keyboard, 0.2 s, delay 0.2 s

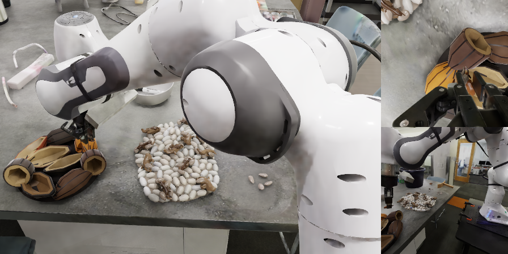R -261 597 657, -14 98 12, -54 2 -84, 20. Camera 717, 1 65 76, 100 -1 0

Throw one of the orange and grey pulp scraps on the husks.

> a31 f7 s3 j1 x20
